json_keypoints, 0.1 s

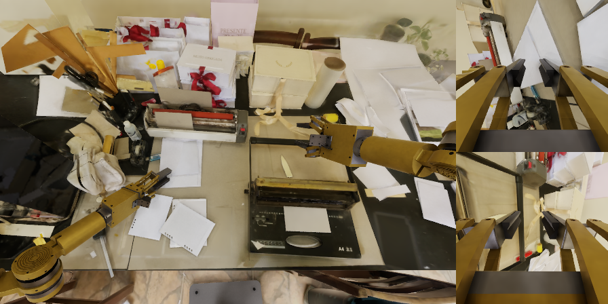R 631 -222 206, 64 13 -76, 77 -7 64, 43. L 571 221 41, 69 -48 -55, -45 31 -83, 27. Camera 306 34 703, 47 -5 -88, -4 -100 4
{"right": {"points": [553.9, -238.1, 297.2, 606.6, -219.9, 186.4, 654.7, -224.1, 226.3]}, "left": {"points": [488.5, 277.6, 107.1, 560.1, 227.8, 21.5, 581.3, 213.3, 60.5]}}

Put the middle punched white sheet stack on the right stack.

{"right": {"points": [553.8, -238.0, 296.9, 605.8, -219.8, 185.5, 655.4, -224.0, 226.6]}, "left": {"points": [479.7, 284.0, 108.0, 551.3, 234.5, 22.1, 573.1, 219.9, 61.8]}}
